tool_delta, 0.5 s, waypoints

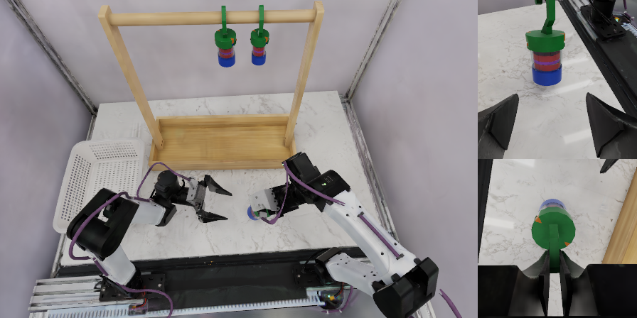R 89 788 298, -61 79 3, -30 -27 91, 10. L -54 846 316, 99 3 -16, -16 9 -98, 77. Camera 965, -1 87 50, 100 1 0

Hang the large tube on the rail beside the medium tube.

R544508493493519463490 L502499501500500501501
